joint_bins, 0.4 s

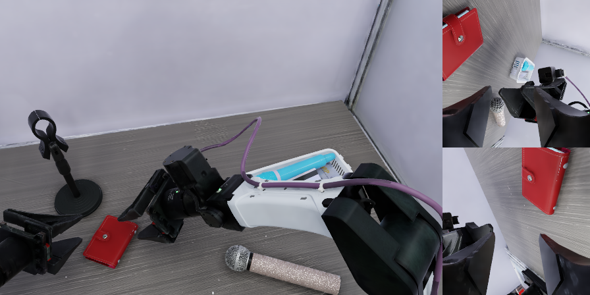R joints 38 115 75 1 -15 78, 363 90 113, 42 68 -60, -32 -51 -80, 49. L joints 2 79 31 18 29 -75, 358 203 137, 77 -46 -44, 38 -21 90, 50. Camera -41 5 741, 67 -14 -73, -20 -98 1

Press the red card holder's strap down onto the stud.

128 128 128 128 128 128 141 128 127 128 127 128 128 140
